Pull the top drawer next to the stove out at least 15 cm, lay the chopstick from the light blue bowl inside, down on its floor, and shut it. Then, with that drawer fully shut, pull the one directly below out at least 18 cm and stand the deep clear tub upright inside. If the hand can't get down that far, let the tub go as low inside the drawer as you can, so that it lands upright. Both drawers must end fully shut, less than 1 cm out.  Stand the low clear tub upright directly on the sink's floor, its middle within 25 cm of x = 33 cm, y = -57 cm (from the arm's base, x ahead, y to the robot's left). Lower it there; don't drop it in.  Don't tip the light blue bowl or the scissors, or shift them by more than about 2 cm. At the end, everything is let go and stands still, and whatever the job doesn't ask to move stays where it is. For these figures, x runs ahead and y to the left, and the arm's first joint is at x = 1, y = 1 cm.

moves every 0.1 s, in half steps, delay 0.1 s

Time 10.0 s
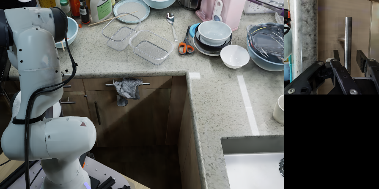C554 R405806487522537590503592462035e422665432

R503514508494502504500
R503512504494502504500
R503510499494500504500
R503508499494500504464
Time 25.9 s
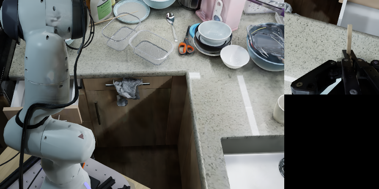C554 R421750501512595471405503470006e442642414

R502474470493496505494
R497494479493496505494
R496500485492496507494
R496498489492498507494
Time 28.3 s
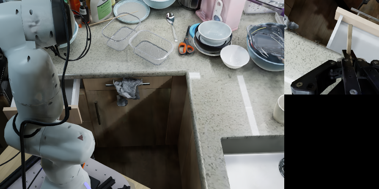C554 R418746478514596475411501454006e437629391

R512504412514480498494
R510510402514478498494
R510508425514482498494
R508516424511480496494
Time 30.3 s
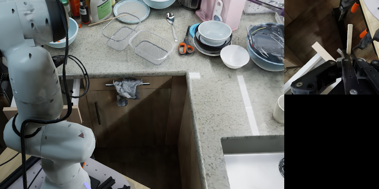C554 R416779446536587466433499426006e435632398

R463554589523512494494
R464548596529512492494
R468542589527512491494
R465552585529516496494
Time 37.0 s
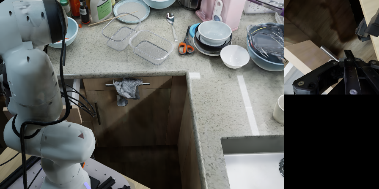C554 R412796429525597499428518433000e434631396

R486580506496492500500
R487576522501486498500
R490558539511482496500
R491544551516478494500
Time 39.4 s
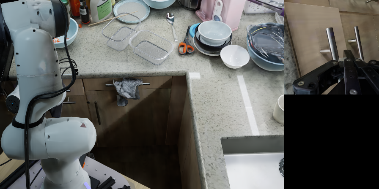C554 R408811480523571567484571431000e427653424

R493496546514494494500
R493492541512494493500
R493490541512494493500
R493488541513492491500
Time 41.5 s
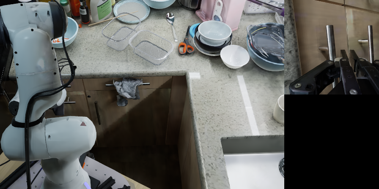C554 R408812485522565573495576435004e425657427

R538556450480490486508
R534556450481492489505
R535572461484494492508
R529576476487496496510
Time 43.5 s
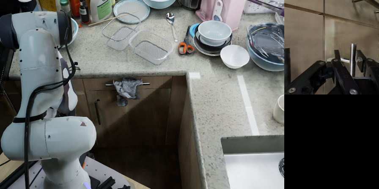C554 R417831485523567570505571430033e426673436

R511518481495504502500
R508512484495504502500
R501506489
R495500496
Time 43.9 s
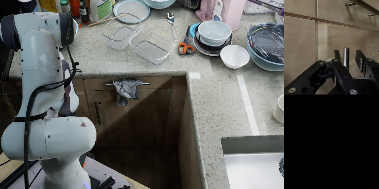C554 R419834483524569569504570429033e426674437

R495498497
R496496498
hold
hold
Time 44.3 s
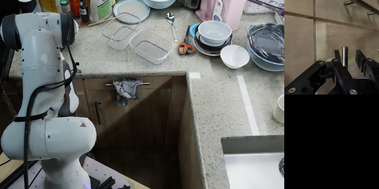C554 R418834483523569568503570428033e427674437

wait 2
R502496501
R501496503
R501496503
R501496503
R502496501
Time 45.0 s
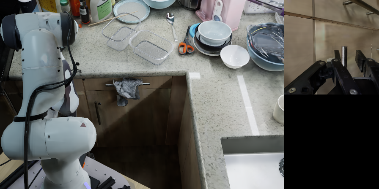C554 R418834483523570568503569428033e427674437

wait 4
R503506504
R504512511
R506516516
R506522521
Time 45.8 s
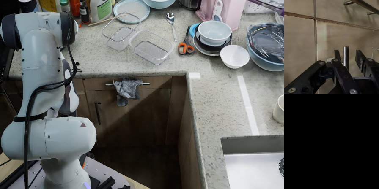C554 R418834484523569568502570428033e427673437

R505528522
R505536522
R506540521
R506544521
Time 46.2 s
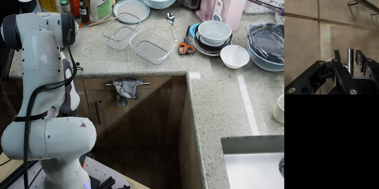C554 R419834487524569568502570428033e427675437

R504540515
R501534512
R499528506
R497524505
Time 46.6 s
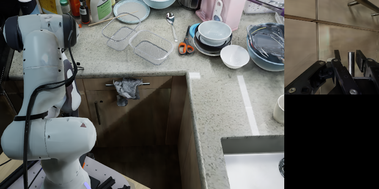C554 R420837488525569568502569428033e428677438

R498520504
R499514502
R499508502500498500467
R500502500502498501467
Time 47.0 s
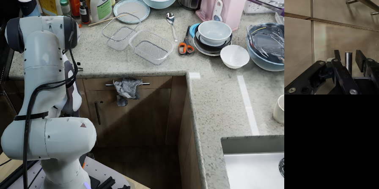C554 R420840488524570568503569428030e428679439

R500498500502498501470
R500494500502500501481
R501496498500500500487
R501496498500500500487
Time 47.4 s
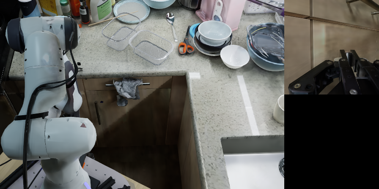C554 R419840489523570568504569428013e428680439

R501496498500500500487
R501496498
R501496498
R501496498
R501496498
R501496467491500500490
R502496436481500502490
R503496426479500501490
R504496397470500501490
R504496373466500501490
R505496376466500501490
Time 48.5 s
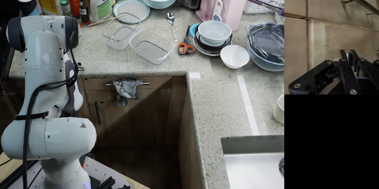C554 R420840484522575563504564423013e429678439

R506496365464502500490
R507496359462502499490
R505496371467502499490
R505496367465502499490
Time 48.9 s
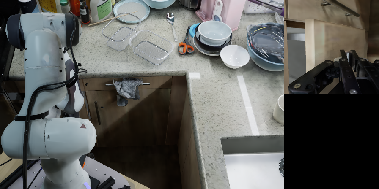C554 R420840471520583552505553415013e430674437

R505496362465502499490
R505496376467502499490
R504496400476502499490
R504496424482502500490
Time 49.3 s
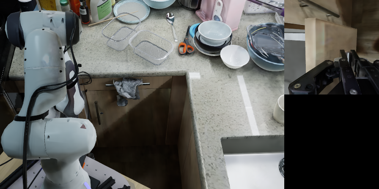C554 R420840459520588542505542409013e431672437

R502494445489504499490
R503494457492504498490
R503494462492504498514
R503494462492504498509
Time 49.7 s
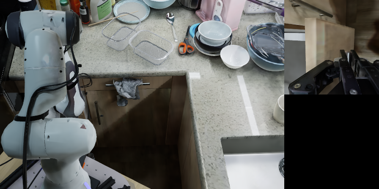C554 R420840457520589541505541409013e431671436

R503494462492504498509
R503494470495504497500
R504494473
R502494477
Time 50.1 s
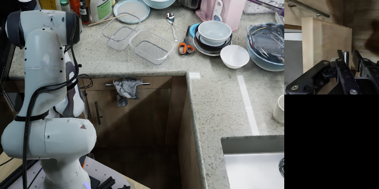C554 R420840455521590539505539408022e432671436

R503494481
R503494484
R503494486
R503494486
R493450472
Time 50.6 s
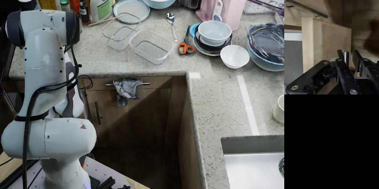C554 R420840454521590538504538408022e432669436

R484406461
R482370491500500500478
R483346530504498500478
R492372576513498500481
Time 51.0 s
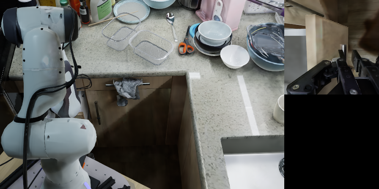C554 R417830449521592534503534406009e432662431

R498408608521498499491
R501444612521500497500
R502478610519502498500
R498498617521502499500
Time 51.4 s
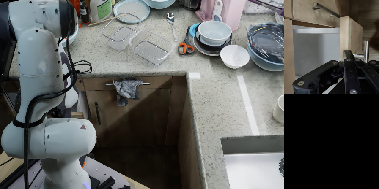C554 R417819462521589541504542409000e432653425

R498506622521502497500
R498540604517500497500
R499568584511498496500
R499586553499498497500
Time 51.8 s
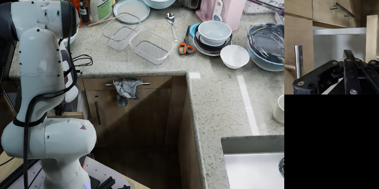C554 R417820473522586546503547412000e433657428

R501592530493498496500
R503572508486498497500
R502550492481500497500
R500528482478500500500
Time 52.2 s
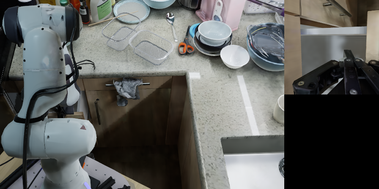C554 R417831471523589539504540408000e433664433

R501514480476500499500
R501512465471498499500
R502512445469498500500
R504510424465498499500
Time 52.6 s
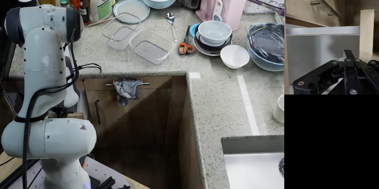C554 R417832467523593527504527404000e433666434

R505508411463498498500
R505504407463498498500
R505502427474498498500
R507500436479498498500
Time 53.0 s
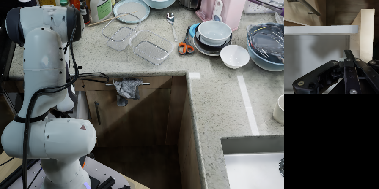C554 R417834457523597511504510401000e434665434

R506496447481498497500
R508494457484500497500
R507492463486500497500
R507492468488498497500
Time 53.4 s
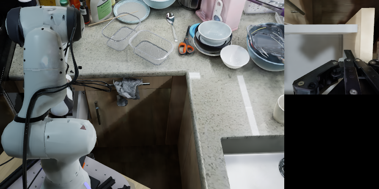C554 R417834450524597502504501400000e434665434

R506490470490498497500
R508490470490498497500
R508490470490500497500
R508488470490500497500
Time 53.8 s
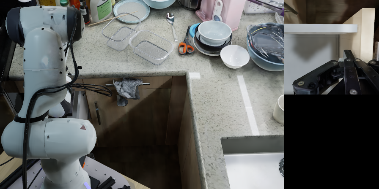C554 R417834447523597497504496400000e435665433

R507488477495500497500
R507488481
R506488487
R507488490
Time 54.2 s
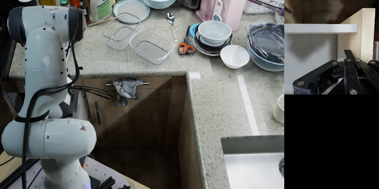C554 R417834445523597494504493400000e435665433

R508490493
R507490495
R507490495
R507492495
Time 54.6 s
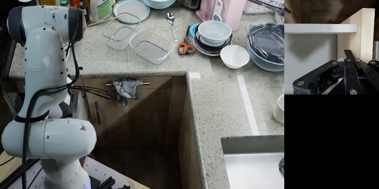C554 R417834445523597494504493400000e435664433

R507492495
R506496496
R505498498
R504500500
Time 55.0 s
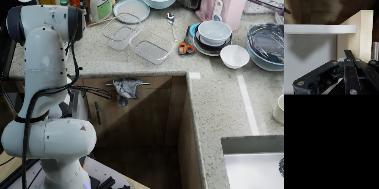C554 R418833444524597494505493400000e435664433

hold
hold
hold
R498456517501504498500
R495410533501506498500
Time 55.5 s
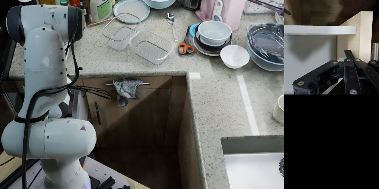C554 R418832444525597494504493400000e436661431

R503374553504520497500
R515354570508532497500
R529356577513542495500
R537368574513546495500
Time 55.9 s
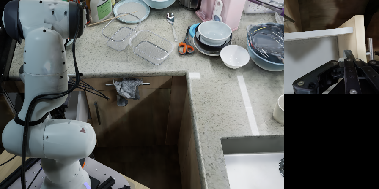C554 R419816450526596490488493401000e439651423

R536380571513550495500
R532388571512550497500
R528392574512550497500
R527392578512550497500
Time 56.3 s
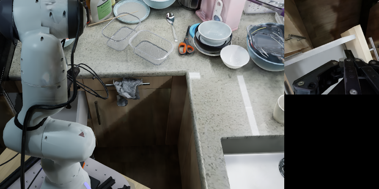C554 R425800457527595487461498408000e441640411

R528394585513552495500
R528394594515552496500
R530400604517552497500
R530404608517554497500
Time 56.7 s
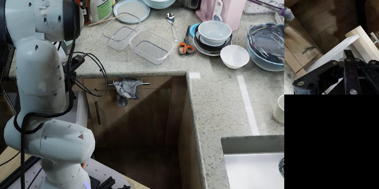C554 R430786464526595483438503422000e441635403

R531412613517556497500
R533416619517558497500
R534424626517558497514
R539428630517558497506
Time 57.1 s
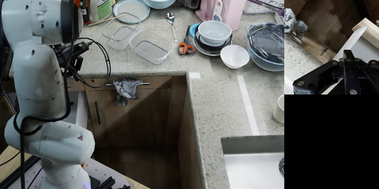C554 R436774475524595482419509442002e442633400

R539438630517554497510
R539448630516552499500
R530466617515544501505
R530474617513542502507
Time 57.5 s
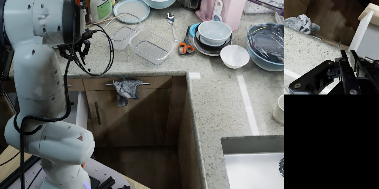C554 R442764488521596483408514464012e443634401

R532478620513542502507
R531480618513540502505
R535482624513540502506
R536482627513542502506
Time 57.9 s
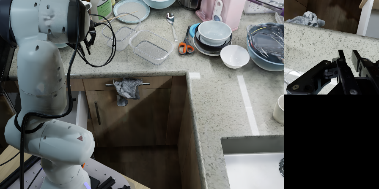C554 R446760498519597483403516482019e445636406

R535484624513540502506
R538486628513542502506
R541486629513542500506
R540488627513540500505
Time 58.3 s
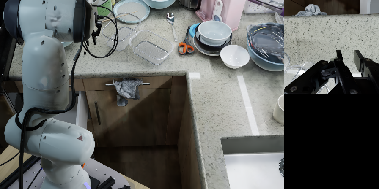C554 R451757510515598485401516502032e447641412

R541488629513540500507
R542490632513542500507
R541490629513540500506
R542490632513542500506
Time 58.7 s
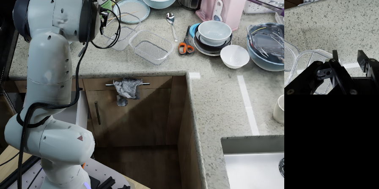C554 R457753523512598487403515521039e450647418

R541492629514542498506
R541492625512540497505
R532498603510530498500
R529500592510526498507
